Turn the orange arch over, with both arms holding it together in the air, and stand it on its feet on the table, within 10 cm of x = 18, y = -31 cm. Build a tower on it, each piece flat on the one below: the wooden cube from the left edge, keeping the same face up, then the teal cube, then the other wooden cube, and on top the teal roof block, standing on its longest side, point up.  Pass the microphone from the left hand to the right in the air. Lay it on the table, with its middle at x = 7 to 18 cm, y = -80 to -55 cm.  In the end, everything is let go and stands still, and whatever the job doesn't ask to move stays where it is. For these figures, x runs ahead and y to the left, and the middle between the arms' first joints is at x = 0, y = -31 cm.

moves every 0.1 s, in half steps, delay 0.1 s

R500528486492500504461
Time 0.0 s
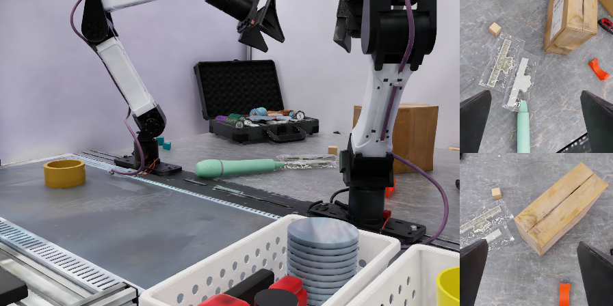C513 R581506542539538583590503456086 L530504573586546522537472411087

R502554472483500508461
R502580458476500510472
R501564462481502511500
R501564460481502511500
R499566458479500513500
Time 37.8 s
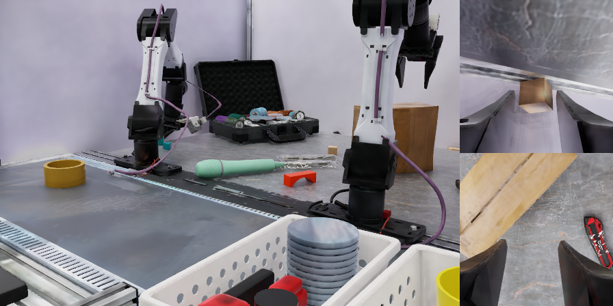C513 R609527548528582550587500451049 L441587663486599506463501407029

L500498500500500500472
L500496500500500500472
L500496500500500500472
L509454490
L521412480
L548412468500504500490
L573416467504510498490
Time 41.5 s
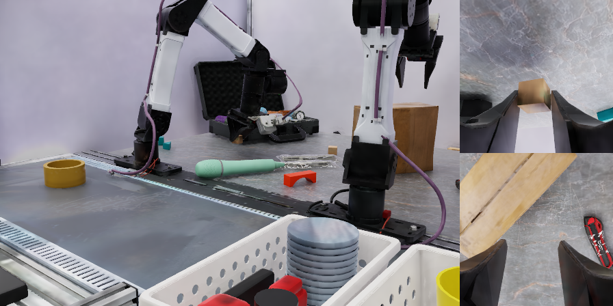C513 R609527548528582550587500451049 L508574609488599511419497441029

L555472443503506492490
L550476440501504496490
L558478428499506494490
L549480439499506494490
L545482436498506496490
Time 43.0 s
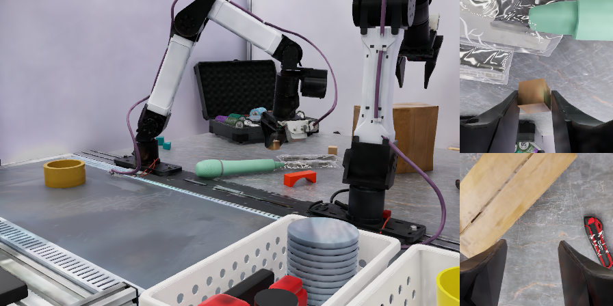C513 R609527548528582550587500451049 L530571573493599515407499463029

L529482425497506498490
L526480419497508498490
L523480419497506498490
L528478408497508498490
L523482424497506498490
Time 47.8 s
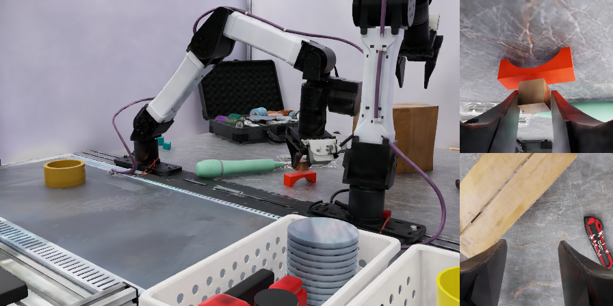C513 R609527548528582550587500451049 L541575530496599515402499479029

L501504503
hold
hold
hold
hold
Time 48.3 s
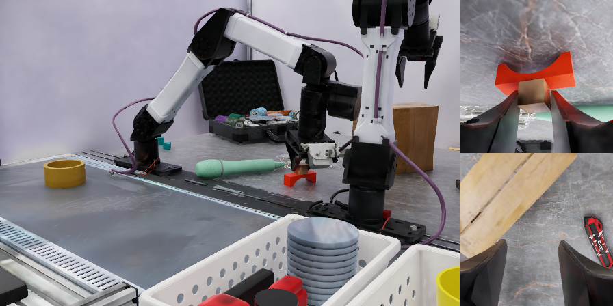C513 R609527548528582550587500451049 L541576530496599515402500479029

hold
L500498500499500502522
L500498500499500502522
L498496499499500502521
L500496500
L500496500
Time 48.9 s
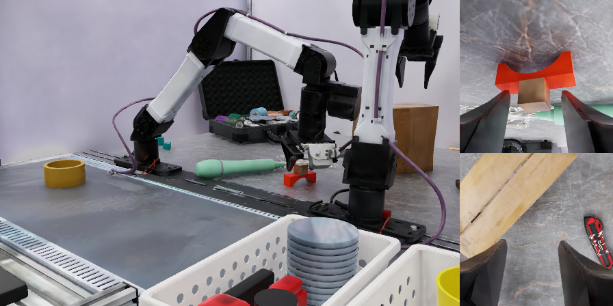C513 R609527548528582550587500451049 L541576530496599516402500479050

L500494500
L501464498
L502434497
L504408493
L502398494
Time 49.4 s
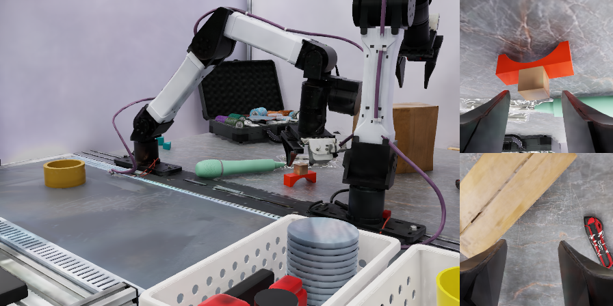C513 R609527548528582550587500451049 L542569530497599515402500479050

L474430521500492500500
L447466546499484502500
L427494569499476502500
L452484550494480494500
L473476547489476481500
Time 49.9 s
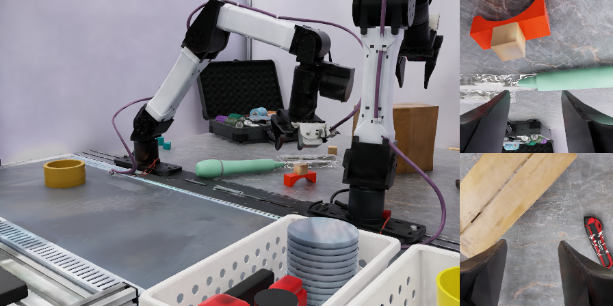C513 R609527548528582550587500451049 L532564537490598519404495473050

L477482545487476479500
L455494559490472483500
L472492541488478485500
L475492541488476482500
L472494541488476482500
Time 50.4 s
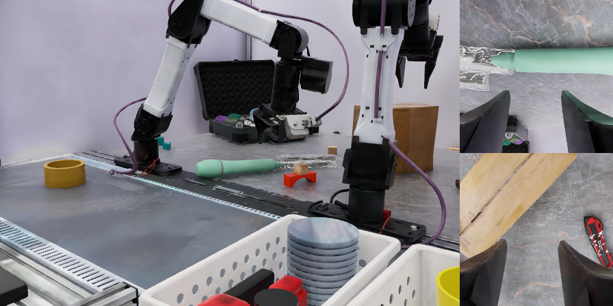C513 R609527548528582550587500451049 L525562547493599515408500461050

L455500556490472483500
L468494544491478484500
L473494544490478483500
L471498543490478483500
L454506558490472486500
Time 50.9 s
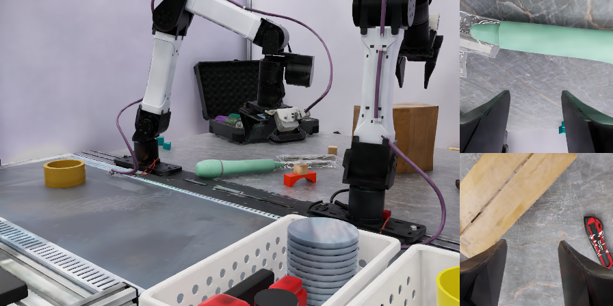C513 R609527548528582550587500451049 L516563557495599512414502449050

L467500545492478487500
L469498542493478486500
L468500544491478484500
L452506557492474487500
L464502546493480488500
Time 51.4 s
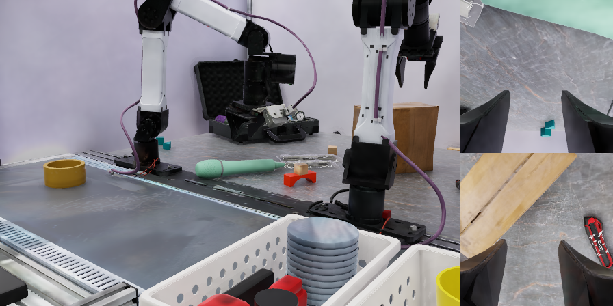C513 R609527548528582550587500451049 L506564568496600509424503436050

L468502544493482486500
L467506545493484486500
L451510558492480487500
L466504547495486487500
L470504545495488487500
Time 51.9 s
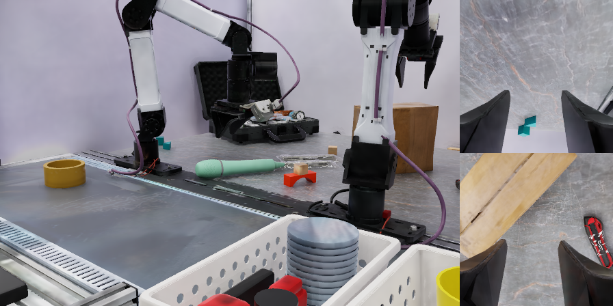C513 R609527548528582550587500451049 L496564580499600507436505423050

L469506546493488488500
L454510558493484488500
L466506547495488489500
L468506544496492488500
L467508545496492488500
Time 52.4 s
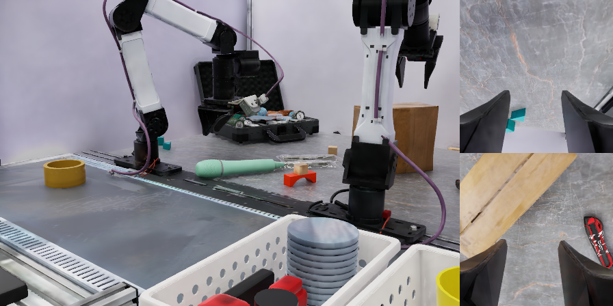C513 R609527548528582550587500451049 L489564589502600505446505416050

L454512558493486488500
L466508547496490488500
L469508546496492488500
L468510548496492488500
L455512559496486488500
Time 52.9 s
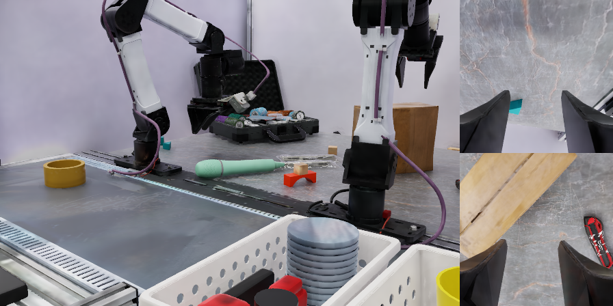C513 R609527548528582550587500451049 L479565599503600502458503409050

L468510548498490489500
L471510546498494489500
L469512549496494488500
L459514564496488488500
L471510553501492488500
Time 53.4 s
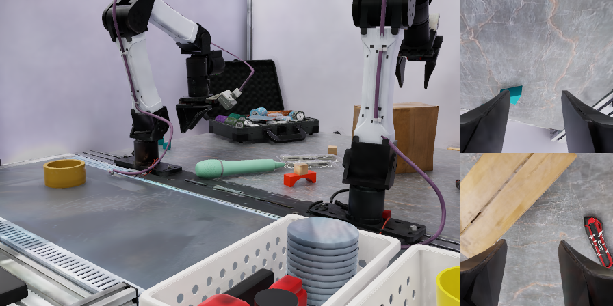C513 R609527548528582550587500451049 L468567609506600499473501404050

L479504560502494487500
L479496570506492485500
L467496584504484483500
L476496571507488486500
L478496572507492486500
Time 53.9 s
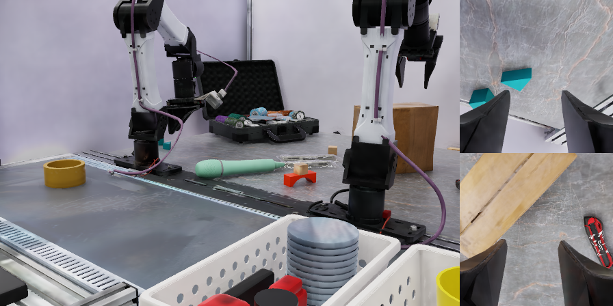C513 R609527548528582550587500451049 L458569619508600497486498401050

L474496574507490486500
L467496584505486486500
L471496572506488487500
L480494561508492488500
L486492553508494488500
